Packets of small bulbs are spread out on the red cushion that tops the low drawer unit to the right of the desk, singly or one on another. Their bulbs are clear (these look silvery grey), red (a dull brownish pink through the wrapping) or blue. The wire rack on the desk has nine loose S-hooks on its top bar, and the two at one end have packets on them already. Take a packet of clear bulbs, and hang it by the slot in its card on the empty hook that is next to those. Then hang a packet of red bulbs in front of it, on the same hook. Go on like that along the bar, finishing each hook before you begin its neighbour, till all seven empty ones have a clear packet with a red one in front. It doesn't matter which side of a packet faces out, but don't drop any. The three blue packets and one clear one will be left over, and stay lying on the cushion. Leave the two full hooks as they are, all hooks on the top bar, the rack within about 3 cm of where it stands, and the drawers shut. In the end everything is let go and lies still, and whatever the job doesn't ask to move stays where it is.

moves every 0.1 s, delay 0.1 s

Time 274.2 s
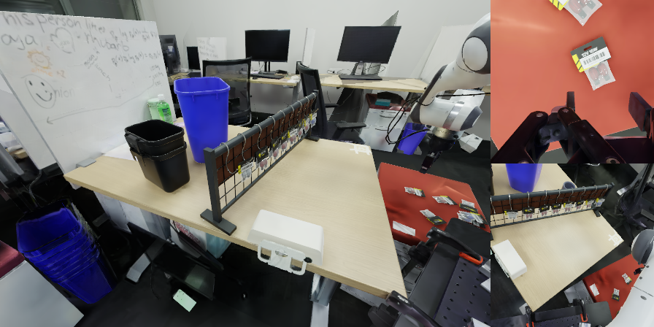C533 R704631434500600500421500439058e640496362

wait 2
R499504499499496500500
R498508499499492500500
R496516500500487500500
R496521500501483500500
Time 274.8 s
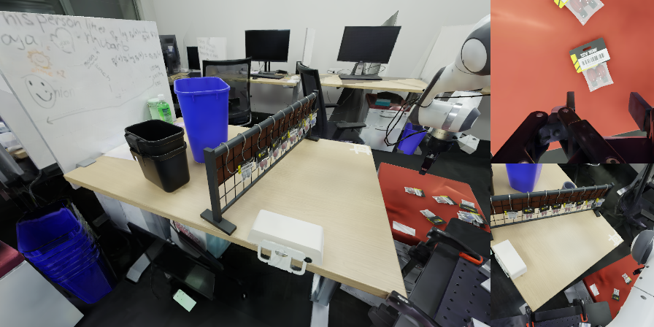C533 R703633434500600499426500433058e641498362

R496526499501482500500
R496527500500482501500
R497529501500485501500
R498529502500489500500
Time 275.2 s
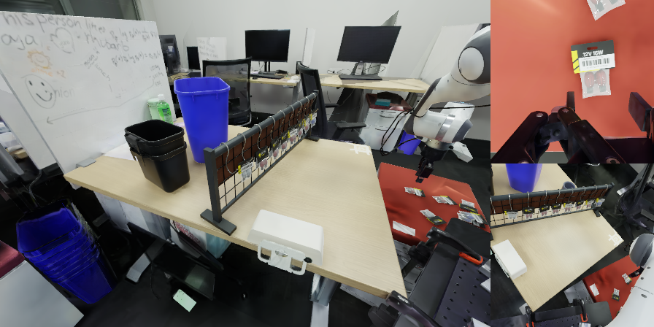C533 R701643433500600499445499416058e643503363

R499526501500492500500
R498517501500494500500
R499512502
R501510501
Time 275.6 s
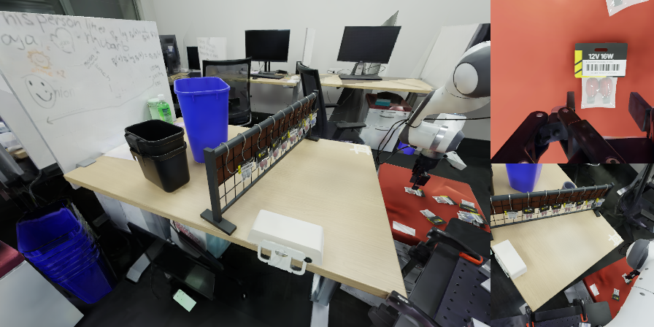C533 R700652433500600499454499411058e645510364

R500512501
R500509501
R500506501
R500506501
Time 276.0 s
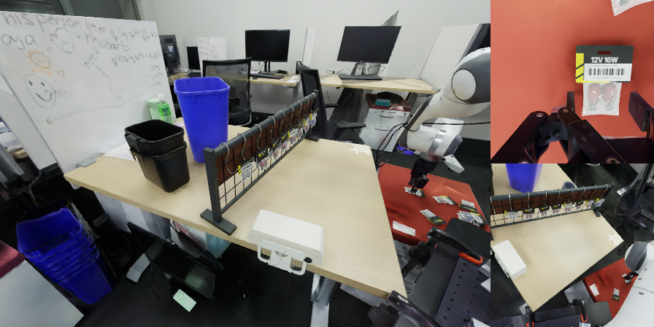C533 R700656433500600499455499411058e646514364

R500508500
R500506501
R500504501
R500503501
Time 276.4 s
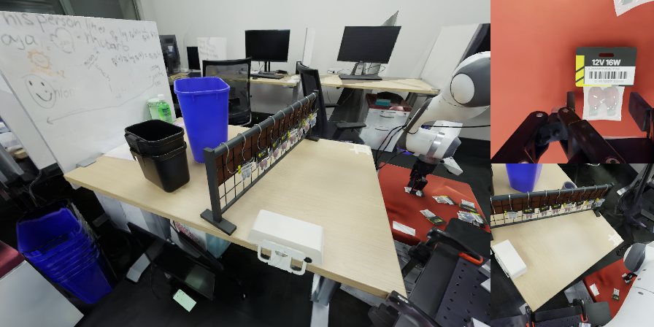C533 R700659433500600499455499411058e647516364

R500503500500500500467
R499502500501500500468
R499500501501500500470
R499500500500500500481
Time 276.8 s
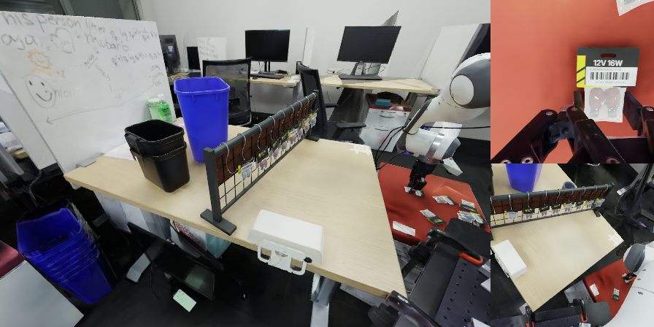C533 R700660433500600499455500411045e647517364

R499500499500500500489
R500500499500500500489
R498491499500500500489
R497482498
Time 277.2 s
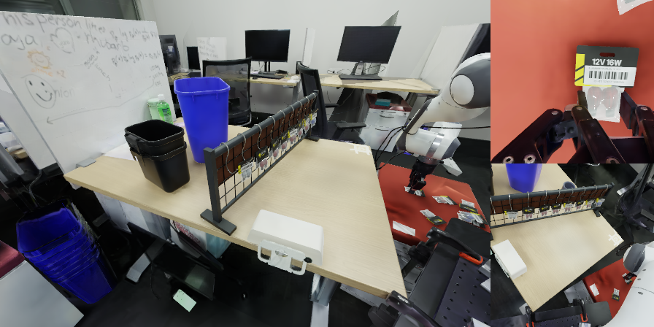C533 R700660433500600500455500411037e646515364

R490469494500504499490
R484463490501507498490
R476459484501511496490
R471457482502513495490
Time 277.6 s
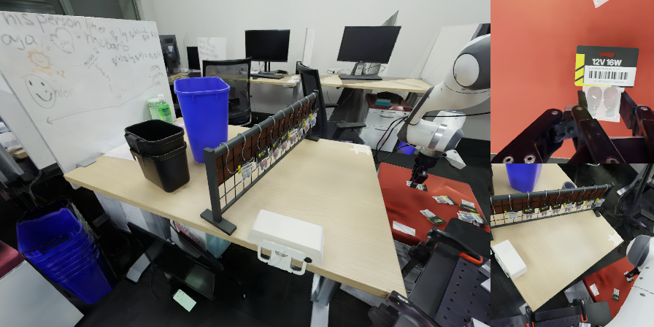C533 R696647431502600501448501414037e641504363

R468458479502514495490
R467459478502514495490
R466461477502514496490
R465461478503514496490
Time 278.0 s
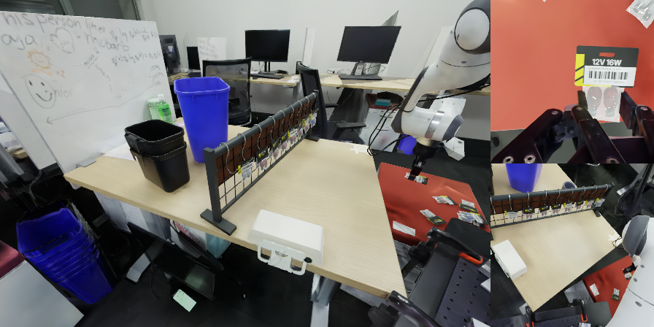C533 R682631424508600503433507427037e625486357

R465462477504513496490
R465463476503513495490
R464465476503514495490
R463464477503514495490
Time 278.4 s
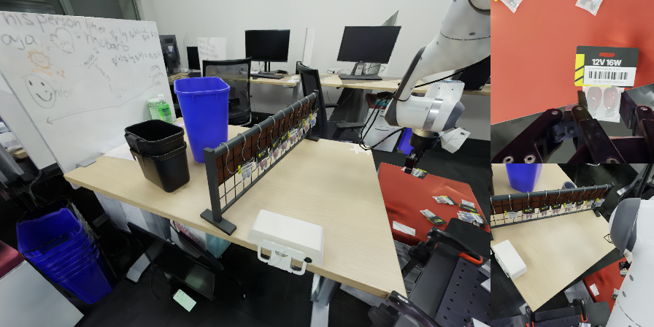C533 R667616416514599505420515442037e611472344

R463464477504514496490
R464464476504514496490
R470470480504511497490
R475477483503509497490
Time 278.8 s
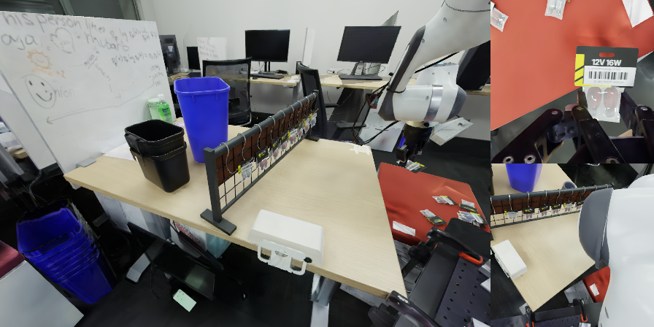C533 R651602407521598508411522460037e598463328

R490488492501505498490
R499495498
R504499501
R503500502
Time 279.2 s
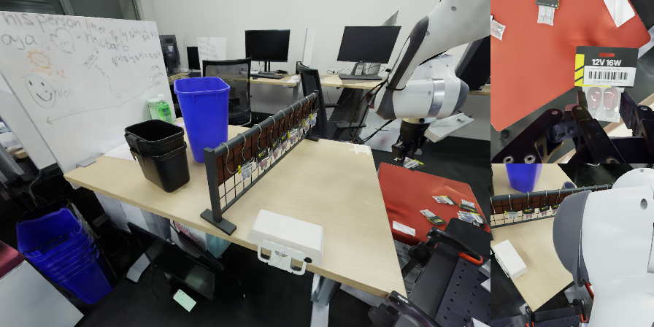C533 R647598404523597508409525466037e593460319

hold
hold
hold
hold
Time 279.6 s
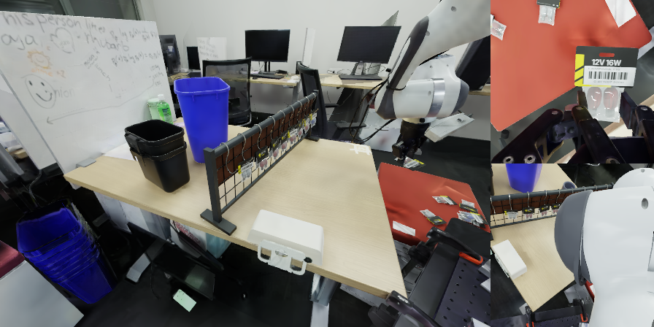C533 R647598404523597508409525465037e593460320

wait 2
R498499500501501500490e500499499
R493499501502503502490e499499497
R484498503504506503490e497498493
R475496504506510505490e495498490
R468495505508513507490e494497486
